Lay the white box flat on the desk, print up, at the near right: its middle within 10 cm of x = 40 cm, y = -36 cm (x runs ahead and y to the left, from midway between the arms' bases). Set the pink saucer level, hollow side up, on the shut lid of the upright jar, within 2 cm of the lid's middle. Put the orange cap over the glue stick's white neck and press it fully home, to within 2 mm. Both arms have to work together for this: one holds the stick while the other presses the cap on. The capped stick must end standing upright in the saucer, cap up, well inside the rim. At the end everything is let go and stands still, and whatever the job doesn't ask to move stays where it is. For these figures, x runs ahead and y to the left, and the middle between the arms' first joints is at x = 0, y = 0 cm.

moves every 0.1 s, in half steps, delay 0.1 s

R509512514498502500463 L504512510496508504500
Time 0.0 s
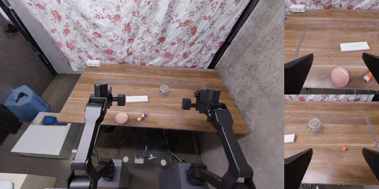C552 R579651360503564576600500496086 L455652361499562578600500501086

R515526529496504500464 L509526520492514506500
R533554561492508500480 L520554543485532515500
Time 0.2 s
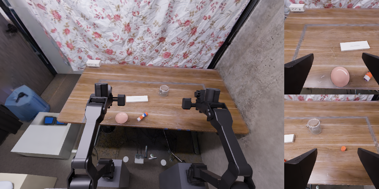C552 R581654363504566575600500495049 L456654363501565576600502496086

R544574584490512500500 L529576561479546521500
R552586596486512501500 L533594571475556523500
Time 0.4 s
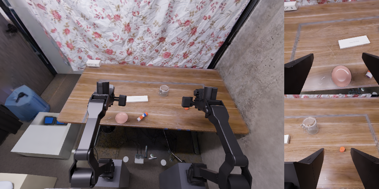C552 R586664373507569572600500490051 L459664371510572568597509476086

R555586600488510503500 L533596575477558521500
R554584598488508503500 L533596577479562519500
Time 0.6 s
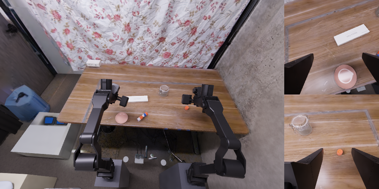C552 R591671381509572569599500487049 L462672376516577562591512461086

R552582596488508503500 L533596577481564519500
R537558572492506500500 L535594576483564515500
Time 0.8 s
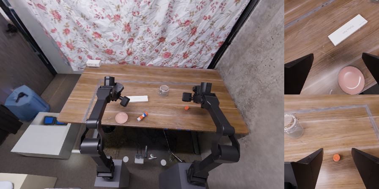C552 R596680390510575565599500484049 L464682384524582551579514441086

R526538549494504500500 L533596575484564511500
R511516524 L533590573488562507500
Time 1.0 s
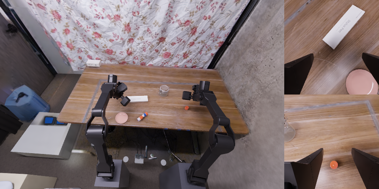C552 R599685395511577563599500483049 L468692391532586540563512424086

R504504508 L531586569490560504500
L524562549492544502500
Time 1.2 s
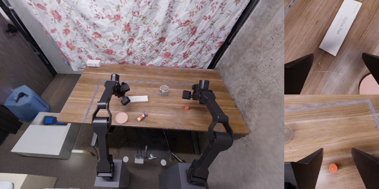C552 R599686396511577562598500483049 L470701398538588529546509412086

L515540531496528500500
L509516514498512500500
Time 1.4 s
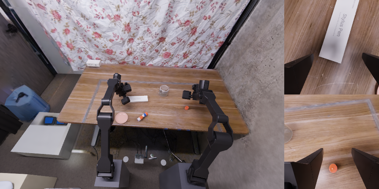C552 R599686396511577562598500483049 L472706401540589523536508407086

L502504506
hold
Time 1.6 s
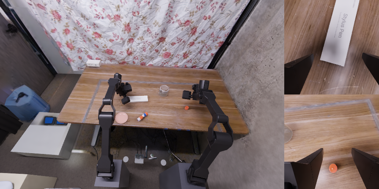C552 R599686396511577562598500483049 L472707402541589522534507406086

hold
hold
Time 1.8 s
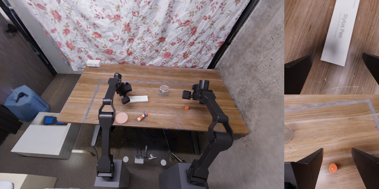C552 R599686396511577562598500483049 L472707402541589522534507406086

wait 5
L504508502
L510518504
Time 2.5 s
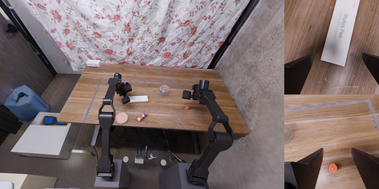C552 R599686396511577563598500483049 L472707402541589522534508406086

L518538507
L523552513
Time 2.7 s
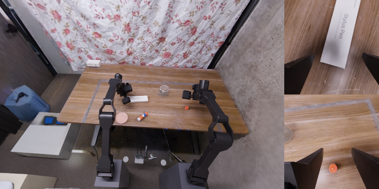C552 R599686396511577563598500483049 L475711403541589522534508406086

L521546513
L518534509
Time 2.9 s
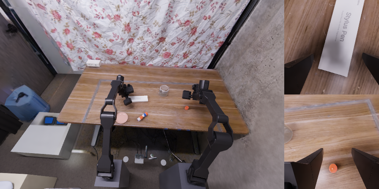C552 R599686396511577563598500483049 L477716404541589522534507406086

L510520506
L506512502
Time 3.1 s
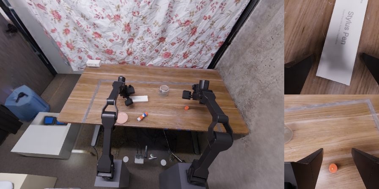C552 R599686396511577563598500483049 L478718405541589522534508406086

L502504500502500500460
L500500502502500500460
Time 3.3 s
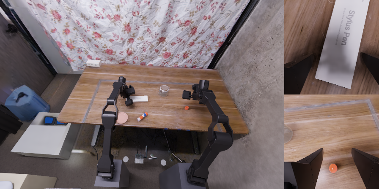C552 R599686396511577563598500483049 L478718405541588522534508406065

L498500500500500500460
L500502500500500500460
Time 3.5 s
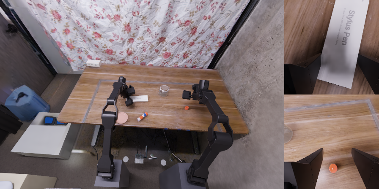C552 R599686396511577563598500483049 L478718405541588523534508406056

L500502498500500500460
L500502498498500500460
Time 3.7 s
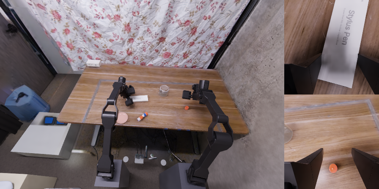C552 R599686396511577563598500483049 L478718405541588523534509406056

L500490498498500500460
L500480500
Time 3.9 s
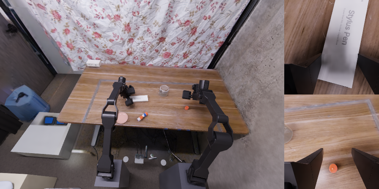C552 R599686396511577563598500483049 L478718405541589522534508406055

L498462490
L497444482
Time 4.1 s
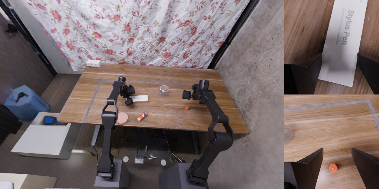C552 R599686396511577563598500483049 L478715404541589521534507406054

L497450480
L497464484
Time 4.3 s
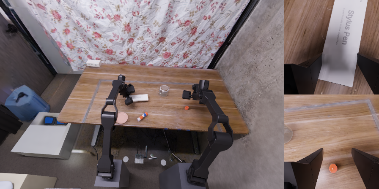C552 R599686396511577563598500483049 L478709402541589522534507406054

L500482492
L500492498
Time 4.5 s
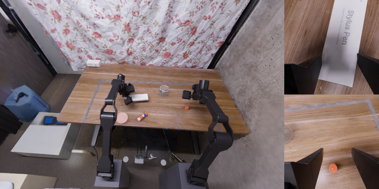C552 R599686396511577563598500483049 L477708401541589522534507406054

L500496500
L500496502
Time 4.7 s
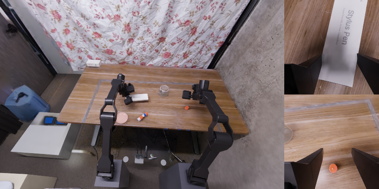C552 R599686396511577563598500483049 L477708401541589522534507406054

L500494502
L500496502
hold
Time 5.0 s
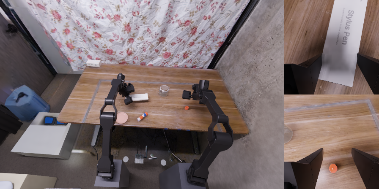C552 R599686396511577563598500483049 L477707401541589522534507406054

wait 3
L516496491
L533494482
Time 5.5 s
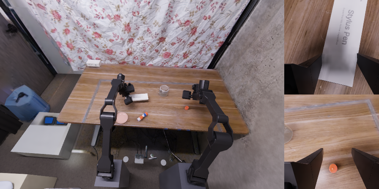C552 R599686396511577563598500483049 L478707401541589522534507406054

L572492465498498502490
L600488451496496504490
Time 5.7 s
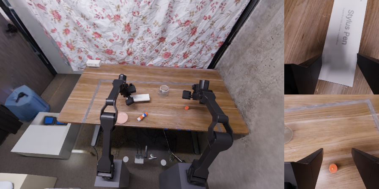C552 R599686396511577563598500483049 L484706398540589522535507406054

L620488443
L622486442498496502490
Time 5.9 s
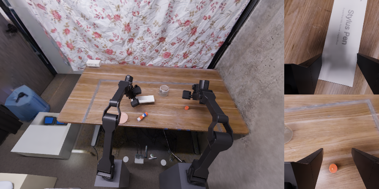C552 R599686396511577563598500483049 L496705392539590521535507407054

L622488442
L621492440498496502490
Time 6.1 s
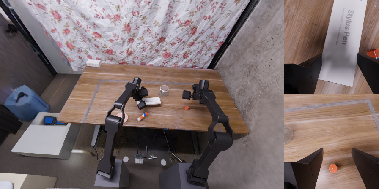C552 R599686396511577563598500483049 L509703386538590521537507407054

L621496440
L621500440500496500490
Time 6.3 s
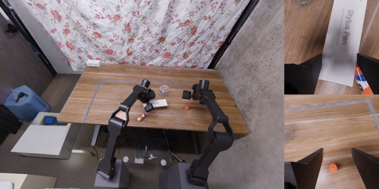C552 R599686396511577563598500483049 L524703379537591521537507407054

L622506442502494498490
L622508442502494498490
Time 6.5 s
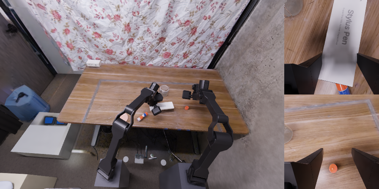C552 R599686396511577563598500483049 L534703375537590523539507408054

L622516442500494498490
L624518442500494498490
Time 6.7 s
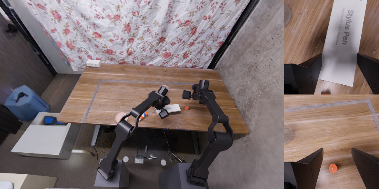C552 R599686396511577563598500483049 L546705368537590523540507409054

L622518442502494496490
L622518442502492494490
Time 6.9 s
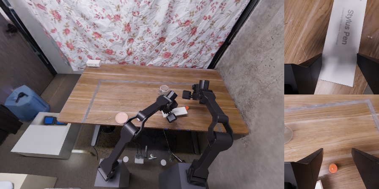C552 R599686396511577563598500483049 L558707363537590524542507410054

L604528459502492494490
L589538474502494496490
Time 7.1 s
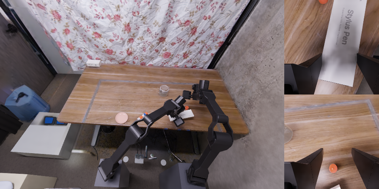C552 R599686396511577563598500483049 L570709357539588526545506411054

L552542496
L526538507
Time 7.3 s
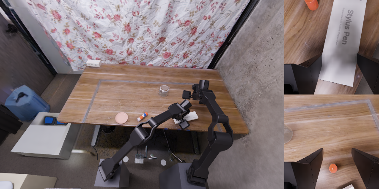C552 R599686396511577563598500483049 L576714356539588527546507411054

L510526508
L504516508
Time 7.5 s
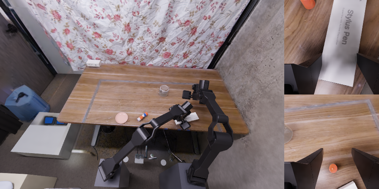C552 R599686396511577563598500483049 L577717358538588527547507412054

L502506502
hold
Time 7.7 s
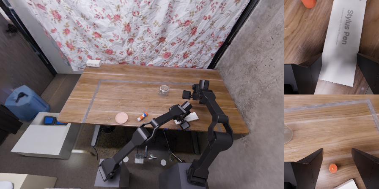C552 R599686396511577563598500483049 L577717358538588527547507412053

hold
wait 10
L500500500500500500532
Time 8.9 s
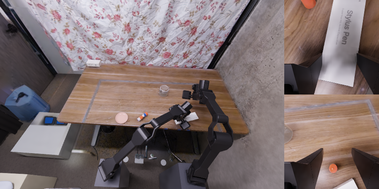C552 R599686396511577563598500483049 L577717358539588527546507412053

L502498500500500500532
L500500500500500500529
